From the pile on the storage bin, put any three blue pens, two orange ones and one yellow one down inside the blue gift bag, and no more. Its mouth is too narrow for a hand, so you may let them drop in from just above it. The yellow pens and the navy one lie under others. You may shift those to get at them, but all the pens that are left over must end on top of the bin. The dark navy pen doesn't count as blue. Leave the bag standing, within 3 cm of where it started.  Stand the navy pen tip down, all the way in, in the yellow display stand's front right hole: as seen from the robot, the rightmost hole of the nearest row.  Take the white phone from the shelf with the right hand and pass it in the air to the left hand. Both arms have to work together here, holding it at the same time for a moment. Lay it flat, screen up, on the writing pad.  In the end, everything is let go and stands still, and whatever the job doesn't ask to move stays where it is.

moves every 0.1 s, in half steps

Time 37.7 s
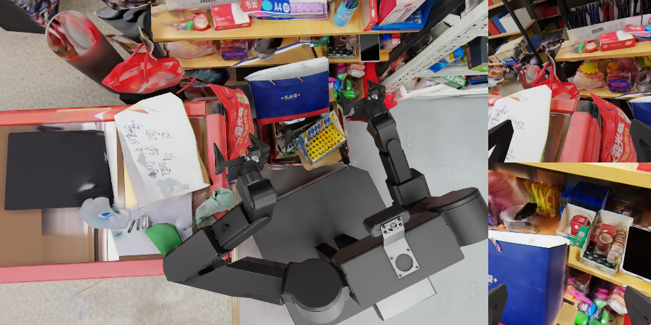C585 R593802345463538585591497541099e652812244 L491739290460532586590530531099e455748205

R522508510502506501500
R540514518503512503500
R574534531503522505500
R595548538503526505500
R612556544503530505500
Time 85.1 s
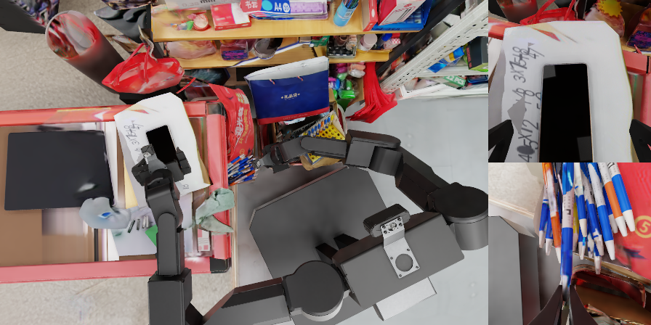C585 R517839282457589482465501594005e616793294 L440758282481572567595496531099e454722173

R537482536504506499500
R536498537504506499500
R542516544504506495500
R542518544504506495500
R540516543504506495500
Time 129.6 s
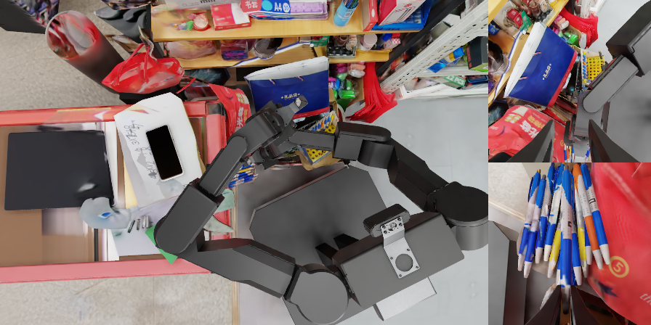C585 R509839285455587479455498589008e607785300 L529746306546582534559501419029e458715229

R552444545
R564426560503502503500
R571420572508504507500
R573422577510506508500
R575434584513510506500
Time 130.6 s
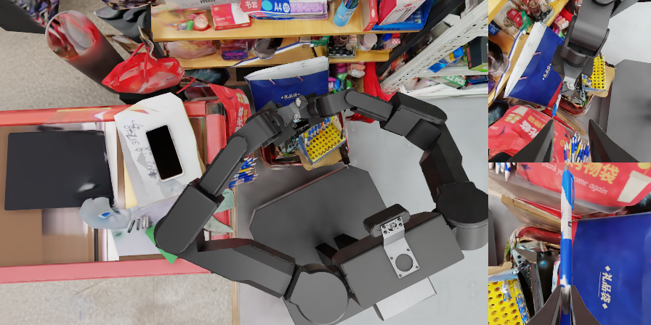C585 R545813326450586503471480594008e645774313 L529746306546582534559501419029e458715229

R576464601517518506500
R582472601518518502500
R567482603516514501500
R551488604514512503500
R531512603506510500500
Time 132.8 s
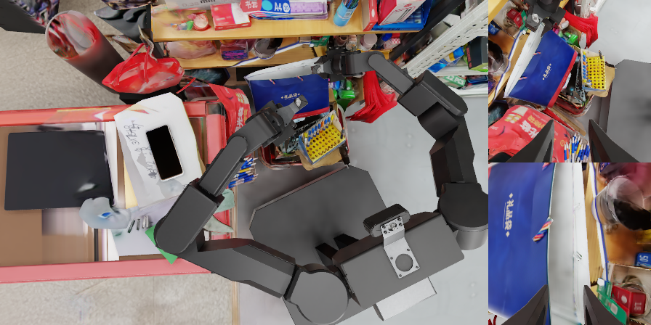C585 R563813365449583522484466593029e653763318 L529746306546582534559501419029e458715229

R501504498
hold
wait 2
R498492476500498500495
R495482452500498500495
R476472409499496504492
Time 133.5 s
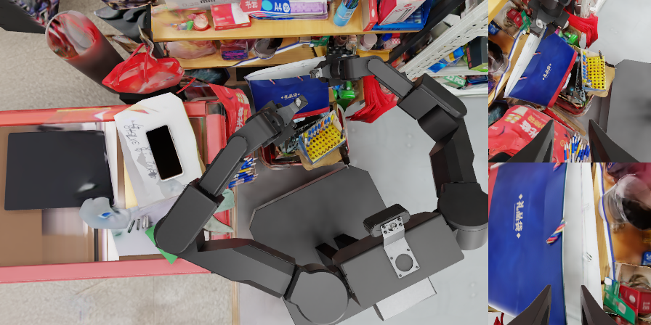C585 R562813359451585522485468593023e653766316 L529746306546582534559501419029e458715229

R471464393499494504492
R451480382494490504492
R435496387491490503494
R414510380486488504500
R406516373486486504500
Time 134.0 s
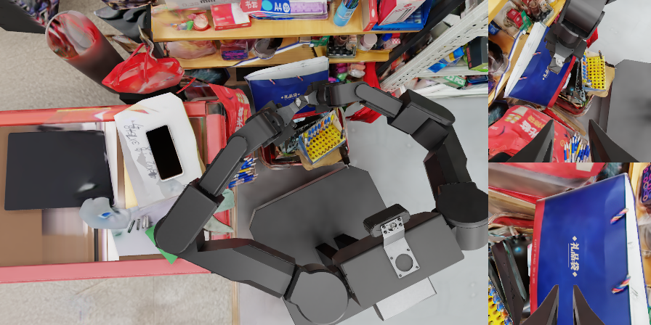C585 R549813334451586514482474595012e648776311 L529746306546582534559501419029e458715229

R413520378486486504500
R417518383484488503500
R418518386485490501500e425546466
R416520385485488501500e422544461
R418526386485490501500
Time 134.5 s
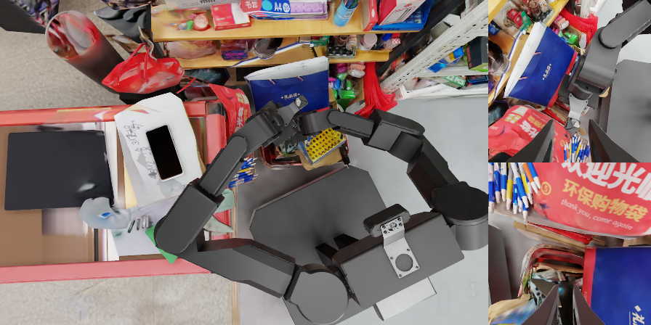C585 R528819307449586499474486596012e631787304 L529746306546582534559501419029e458715229

R425534397488492498500
R443550411491494497500
R453560421494496498500
R466574432
R469580435
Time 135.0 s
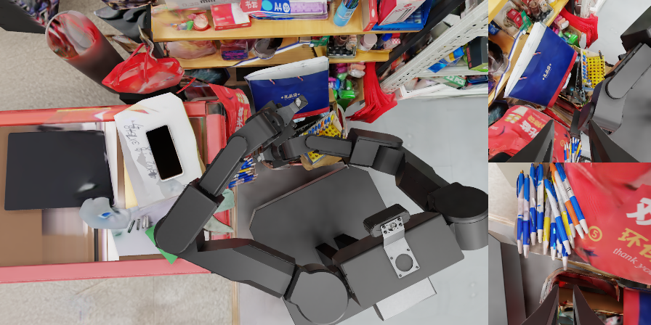C585 R514831287449586494472490595012e617794294 L529746306546582534559501419029e458715229

R476574452
R481566464
R487556489
R489552496
R496532501
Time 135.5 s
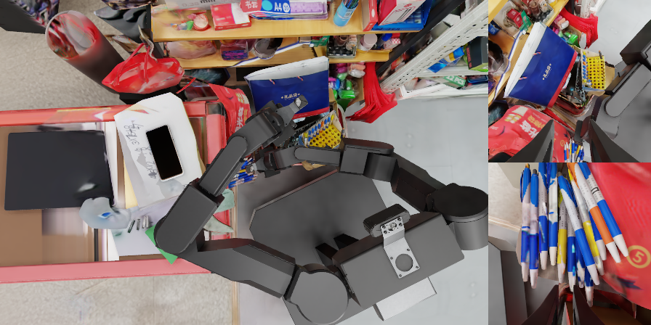C585 R509845281450586493471491595012e611796289 L529746306546582534559501419029e458715229

R500514500
hold
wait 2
R496506499
R491510495501500498500
R489514494
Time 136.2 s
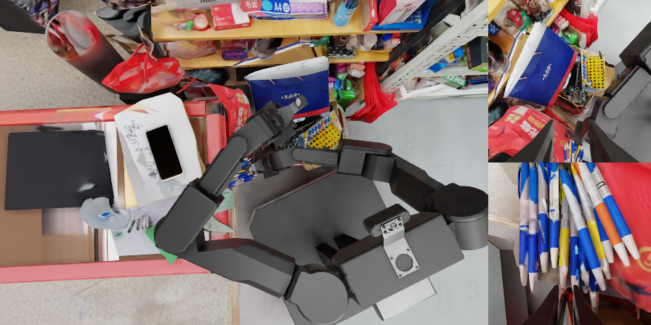C585 R508847280451587493471492595012e610796288 L529746306546582534559501419029e458715229

R487512494501502498500
R494508498
R498504499
hold
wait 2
R503508499
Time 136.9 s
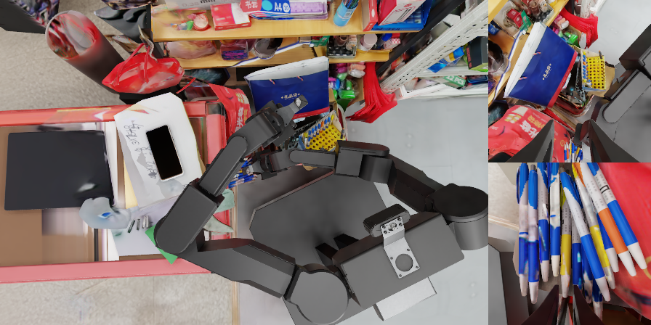C585 R507848279451587493472492596012e608796287 L529746306546582534559501419029e458715229

R503514497
R505518497
R505518497
R504518501
R502518501
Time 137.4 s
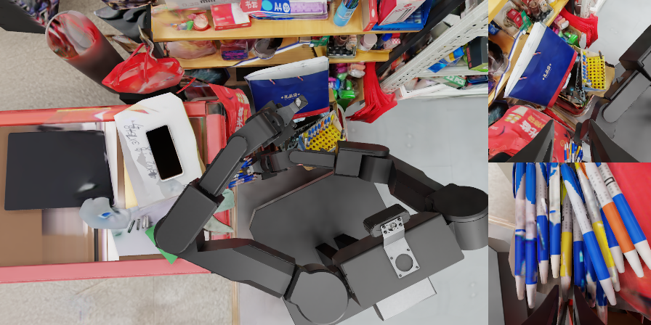C585 R507851279451587493472491596012e608796287 L529746306546582534559501419029e458715229

R502514501
R504508499e497494508
Re497494508
hold
R504502506
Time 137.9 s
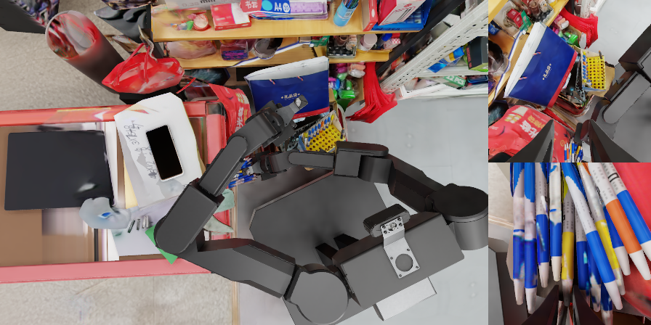C585 R507853279451587494473491596012e607796287 L529746306546582534559501419029e458715229

R504502506
R504502506
R506502508
R506502508
R505502510
R505502510
R505502510
R505502510
R506502508501500498495
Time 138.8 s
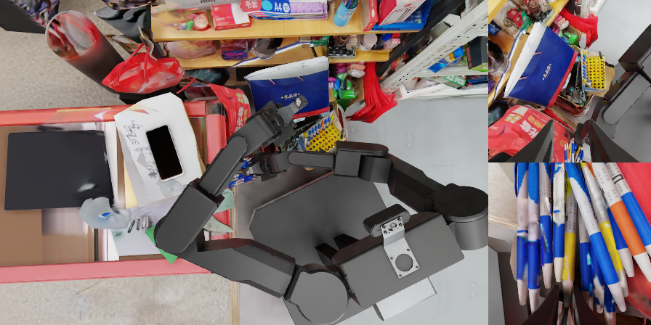C585 R507853278451587493472492596010e607796287 L529746306546582534559501419029e458715229

R503500505501500498495
R501500504500500500495
R501500503500500500495
R501502503500502500495
R499500502500500500495
R511494504500500500506
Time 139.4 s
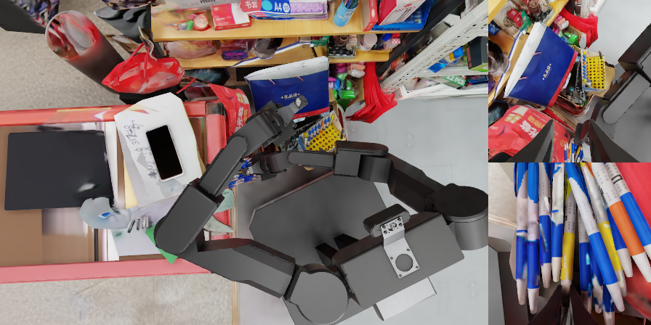C585 R507853278451587493471492595006e608795288 L529746306546582534559501419029e458715229

R523488508
R548486514
R572490524
R586488533
R583478524
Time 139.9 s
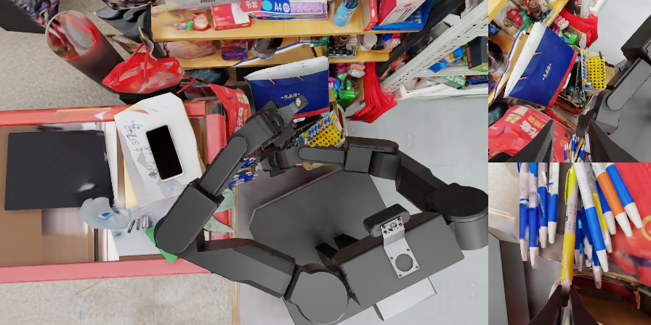C585 R516847282452587494472491595006e616796291 L529746306546582534559501419029e458715229

R558458511
R539450505
R527474503
R521496505
R525512508
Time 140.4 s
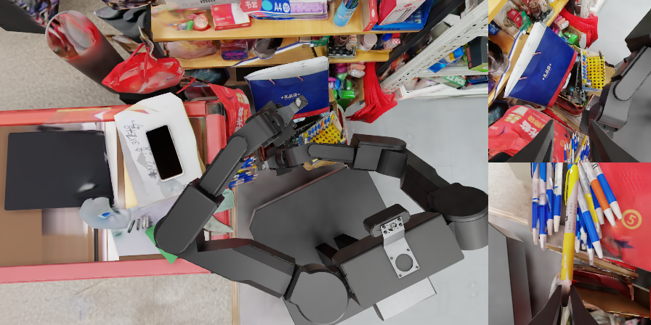C585 R519839282450586493471491595006e622796292 L529746306546582534559501419029e458715229

R525512508
R525514508
R525514508
R521512507
R510506501
hold
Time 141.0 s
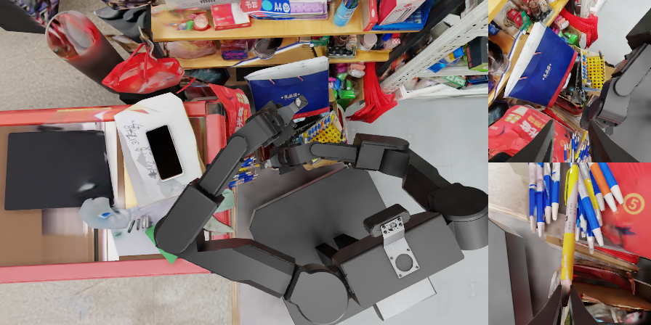C585 R522840284451587493472491596006e624796293 L529746306546582534559501419029e458715229

hold
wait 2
R501478517
R501456534
R506424570504500501500
R510400601509502503500
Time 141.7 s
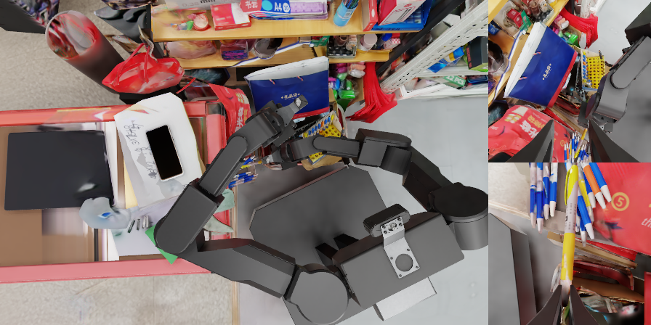C585 R525833289453588491471494596006e626793296 L529746306546582534559501419029e458715229

R528398623515504505500
R546412621515502505500
R567438620516504501500
R579450624518506502500
R582454620518504502500
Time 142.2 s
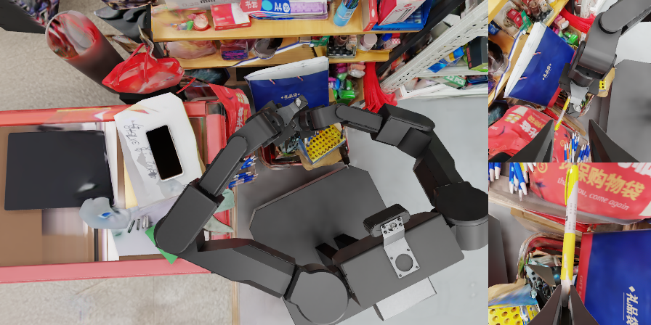C585 R540818316451587502473483595006e640781308 L529746306546582534559501419029e458715229

R582452620518504502500
R580448620518504502500
R582452620518506502500e563450519
R573466622515506501500e547456516
R563482627513508500500
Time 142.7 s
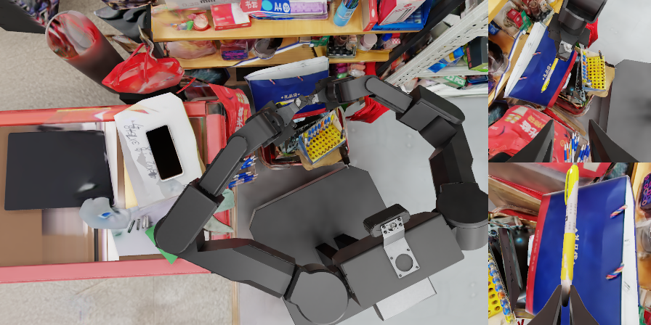C585 R558809341448585512474471592006e655770313 L529746306546582534559501419029e458715229

R542500626509508499500
R529516622505508497500
R517524601503508497500
R504524577501506496500
R488514536499502497524
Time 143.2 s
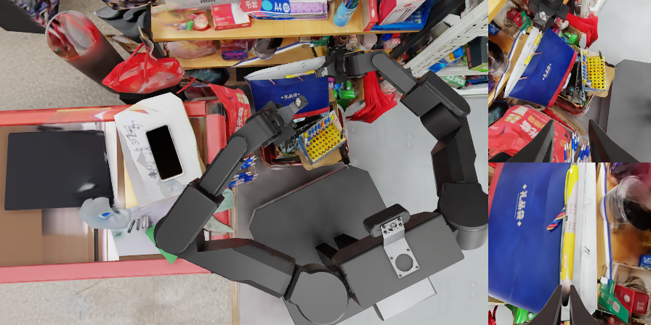C585 R567813364450585518478467592010e655763317 L529746306546582534559501419029e458715229

R478502514498500499524
R466494495499496502516
R464494494
R464492494
R465492492
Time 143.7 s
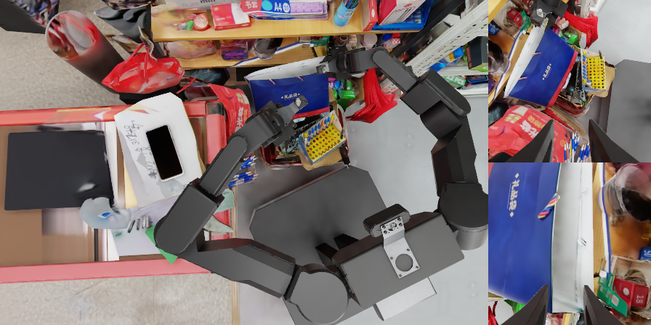C585 R568814366451585519478467592029e655762318 L529746306546582534559501419029e458715229

R463492490
R467498487
R474500489
R491500497
hold
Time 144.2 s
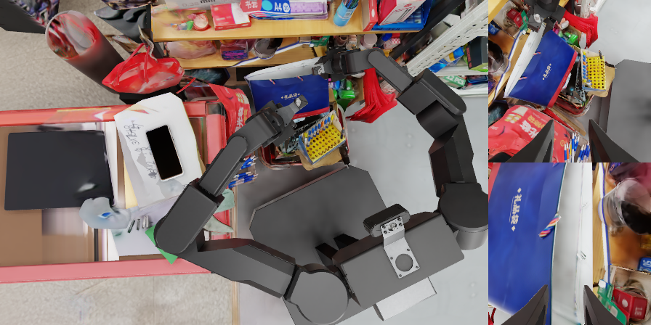C585 R564813364450585517477468592029e652763318 L529746306546582534559501419029e458715229

hold
hold
R517488487492498504530
R533478471483498507530
R568460455473498510518
R604454449469498511500
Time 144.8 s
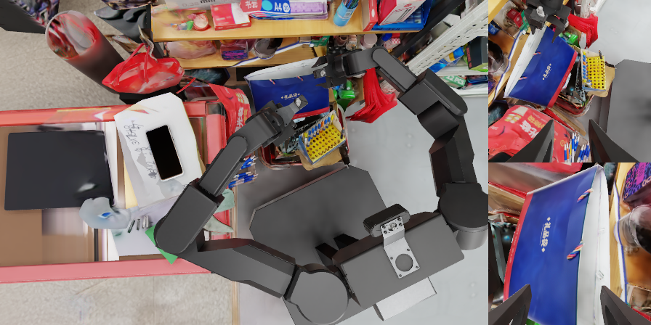C585 R562806353442581500473481594059e655762318 L529746306546582534559501419029e458715229

R642462459471502505500
R647466465472506503500
R614472469478504501500
R591484474485500499500
R565496488492502497500
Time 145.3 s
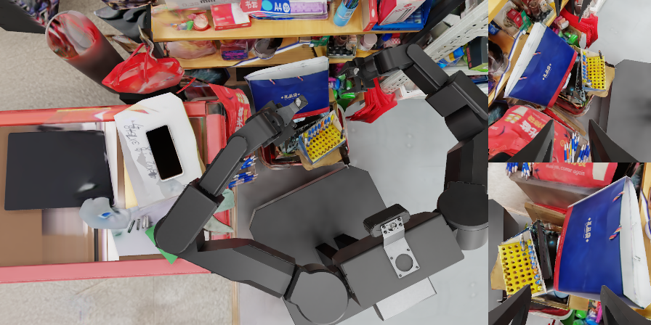C585 R579797344436574481471499596059e671758313 L529746306546582534559501419029e458715229

R556508502498506493500
R549510506501506492500
R547510505501506492500
R547508505500504494500
R547508505500504494500
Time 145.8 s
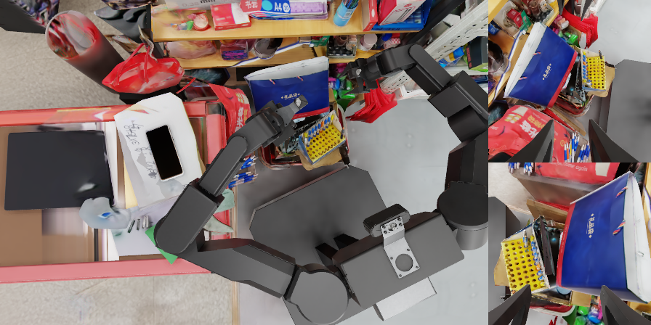C585 R582797344437576482472500596059e673757313 L529746306546582534559501419029e458715229

R537506508499506496500
R518502502
R505500497
hold
R504498501
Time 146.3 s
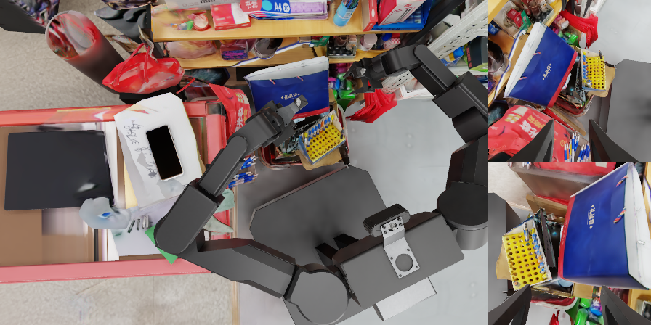C585 R586798344438576482473500596059e676756312 L529746306546582534559501419029e458715229

hold
hold
hold
hold
hold
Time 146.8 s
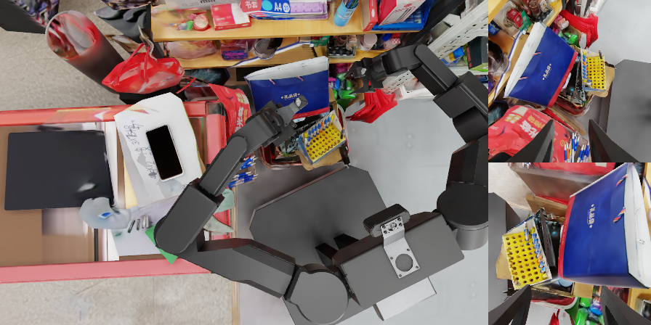C585 R586798344438576482473500596059e676756312 L529746306546582534559501419029e458715229

hold
hold
hold
hold
hold
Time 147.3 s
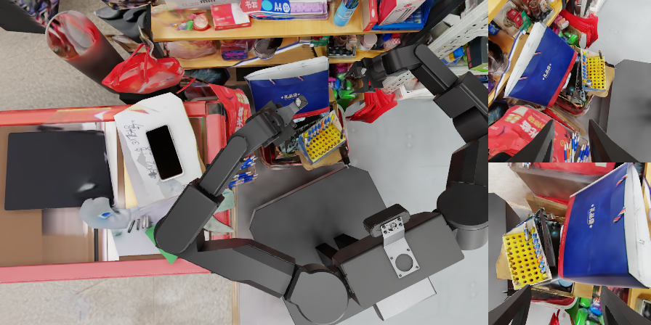C585 R586798344438576482473500596059e676756312 L529746306546582534559501419029e458715229

hold
hold
hold
hold
hold
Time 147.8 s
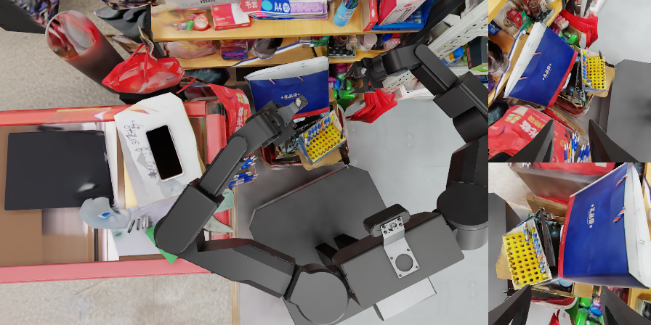C585 R586798344438576482473500596059e676756312 L529746306546582534559501419029e458715229

done
